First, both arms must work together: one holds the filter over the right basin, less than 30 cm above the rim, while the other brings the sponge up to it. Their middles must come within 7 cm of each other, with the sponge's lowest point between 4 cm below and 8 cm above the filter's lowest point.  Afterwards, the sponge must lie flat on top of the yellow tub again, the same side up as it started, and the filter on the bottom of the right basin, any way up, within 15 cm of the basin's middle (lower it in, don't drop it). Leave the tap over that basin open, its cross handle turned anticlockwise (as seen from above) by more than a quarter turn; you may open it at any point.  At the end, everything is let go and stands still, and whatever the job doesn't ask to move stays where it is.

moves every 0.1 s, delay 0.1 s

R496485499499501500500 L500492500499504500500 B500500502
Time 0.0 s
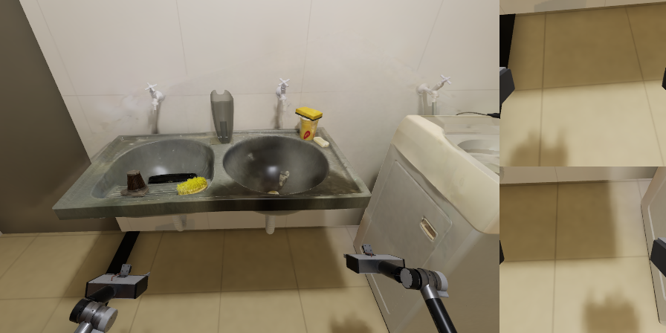C534 R602696393499570572600502500082e608653250 L395702379499567574600503499082e388654235 E500534

R489472499498502501500 L499485497496508501500
R487463501499503501500 L497480498496510502500
R487462500498503501500 L498479498496511502500
R485460500498503501500 L498479497496511502500
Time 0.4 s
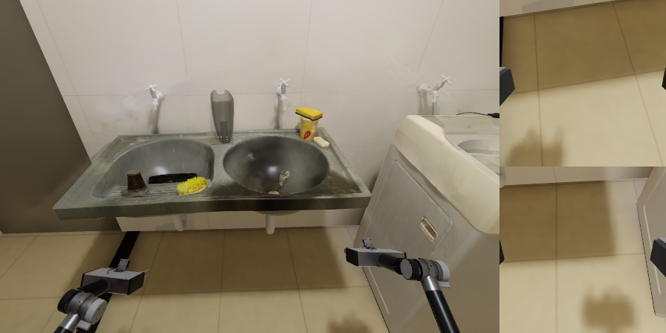C534 R599683391501572569600502496082e605652254 L395694379508571570599503485082e376651239 E500534

R485459501499503501500 L498478498496511502500
R485456501499503501500 L497478498496512502500
R485455500498503501500 L497476498496512502500
R484453501498503501500 L497475498495512502500
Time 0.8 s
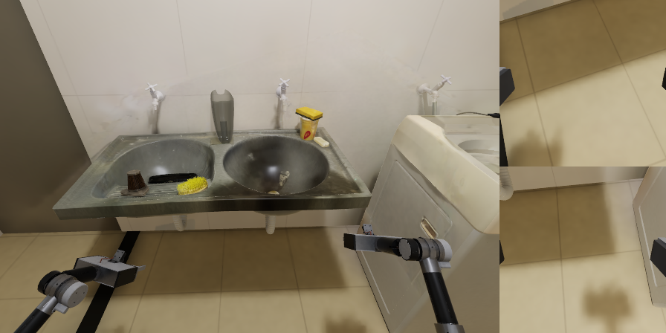C534 R595668391504574567600502492082e600651260 L395686379518575564596503470082e362646245 E500534

R484452501498504501500 L497474498495513502500
R483449501498504501500 L496473499496514502500
R483447500498503501500 L496473498495514502500
R482445501498503501500 L496471498495513503500
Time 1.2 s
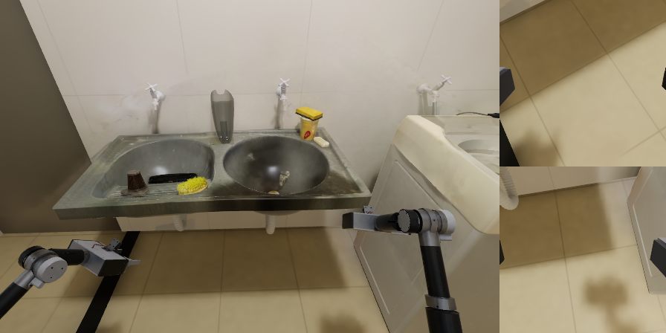C534 R590648390508577564599502485082e594646273 L395674378529579554588501452082e348636255 E500534

R482445501498504501500 L496470499495514503500
R482445501498504500500 L497471499495514502500
R482445500498504500500 L496471499495514502500
R482446500499503501500 L496472498495514502500
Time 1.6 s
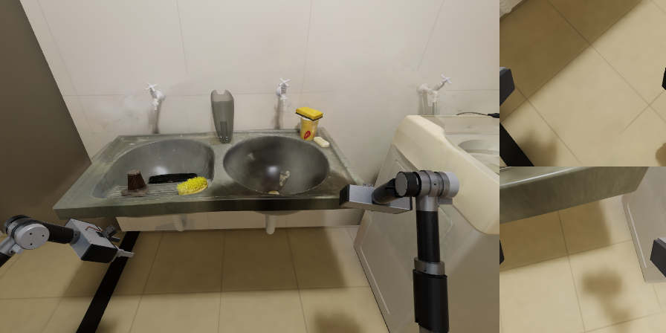C534 R584624389512579560598502478082e587634291 L396660377538584540573499432082e339624268 E500534

R483448500499503501500 L496472499495513502500
R484450500498504501500 L497474499495512502500
R484450500498503501500 L497474499496512502500
R484452499498503500500 L497476499496512502500
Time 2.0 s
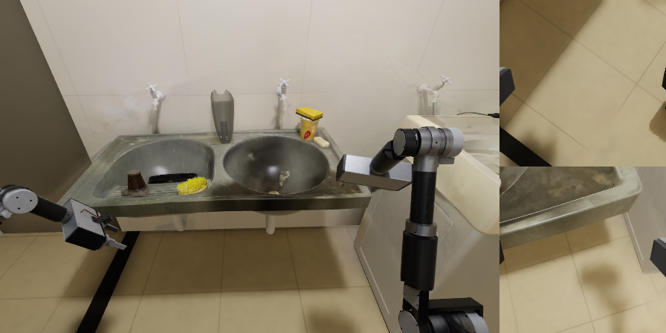C534 R579606389514581557596502473082e581622304 L396649377543586528561495421082e336615278 E500534

R485454499498503500500 L497477499495511502500
R485456499499503501500 L497477499495510501500
R486458499499503501500 L497478499496510501500
R487460499498502500500 L498480499496510501500
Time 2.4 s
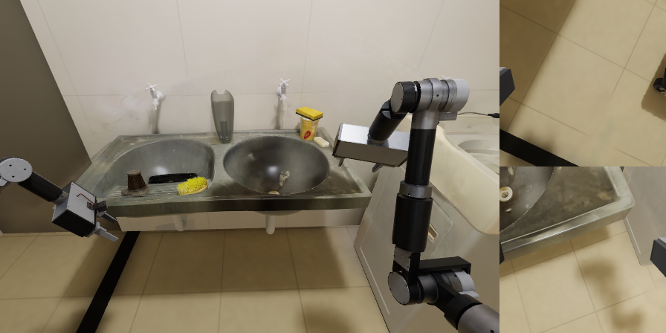C534 R573586389516583553595502468082e574605315 L395638377545588513545491411082e336605288 E500534

R487461499498502500500 L498481499496510501500
R488463498499503500500 L498482499497509502500
R488464498499503500500 L497482499497509502500
R479470493496501502500e451458481 L498483498496509501500e506467509
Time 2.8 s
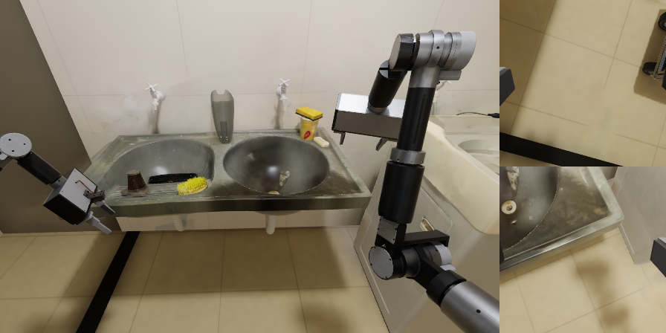C534 R571572389521583552593500463082e561591316 L395630376544590503532487406082e338597296 E500534

R482469495497501502500e483460492 L498482498496508501500e507465507
R491478499495501501500e504468502 L497491498498504501500
R492478500494501501500e504468503 L498492498498504501500
R492474499497502501500e498467499 L497489496497506501500
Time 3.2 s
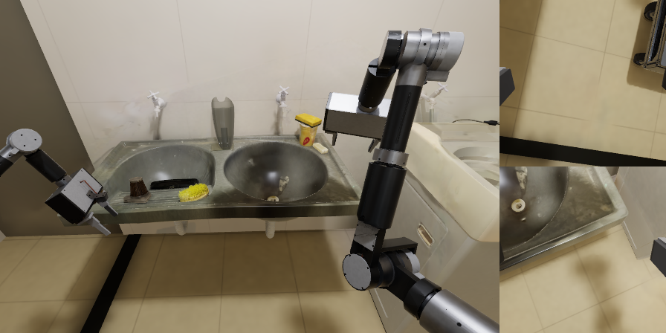C534 R560574385520584551593501462082e544591308 L389635373544590496523484404082e334597295 E500534

R494480499496502501500e504472503 L498492498498503501500
R493480499496501500500e505472503 L498493497498503501500
R493475499497502500500 L497490496497506501500
R491475498497502501500 L497488497497506501500
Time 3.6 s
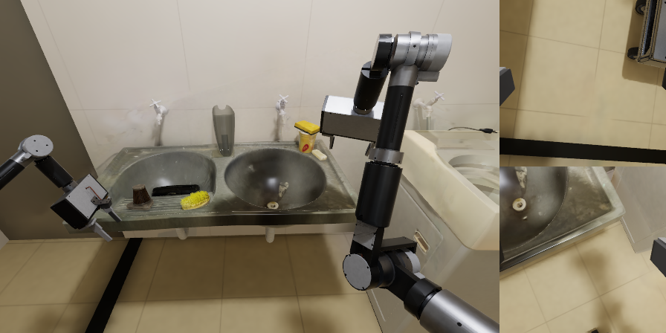C534 R564577387521585548591501460082e549592311 L394643375543590490516482403082e341600299 E500534

R490476498497501501500e498471499 L498489498497505501500
R492477499e503472502 L497490497497505501500
R492478499497501500500 L497491497497505501500
R495486499 L498495498498502501500
